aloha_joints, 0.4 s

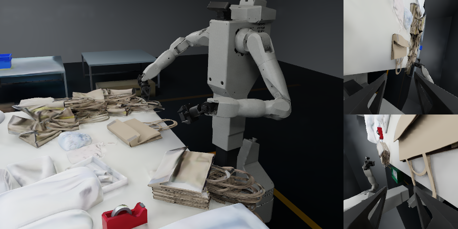R joints 35 -75 -1 82 -92 -54 53, 371 -510 208, 26 84 -47, -14 -45 -88, 62. L joints 1 37 -14 -107 133 52 -38, 506 131 280, 27 -84 -47, 13 -45 88, 62. Torso joints -150. Base. Head 0 52. Camera 1565 1625 960, -52 -78 -34, -83 55 0
[0.021, 0.642, -0.238, -1.865, 2.322, 0.905, -0.656, 0.69, 0.611, -1.306, -0.020, 1.429, -1.599, -0.935, 0.926, 0.68, -0.150, 0.000, 0.000, 0.000, 0.000, 0.908]

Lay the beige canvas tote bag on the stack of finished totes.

[0.021, 0.642, -0.238, -1.865, 2.322, 0.905, -0.656, 0.68, 0.611, -1.306, -0.020, 1.429, -1.599, -0.935, 0.926, 0.68, -0.150, 0.013, -0.015, 0.011, 0.000, 0.908]
